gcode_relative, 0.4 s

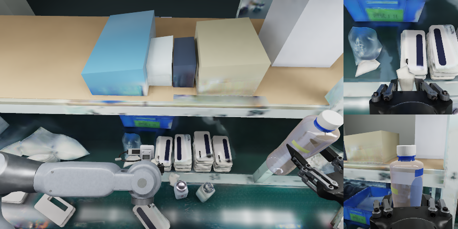R 388 -360 496, 95 24 -21, 25 -97 1, 62. L 455 21 135, 45 0 -89, 2 -100 1, 36. Camera 195 -60 869, 59 2 -81, 3 -100 0

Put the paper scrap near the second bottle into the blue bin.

T1 G91 G1 X-4.3 Y3.2 Z-78.5 A0.3 B-0.5 C3.2 S58.8
T2 G91 G1 X97.3 Y47.2 Z29.2 A0.3 B-11.2 C-3.7 S31.7
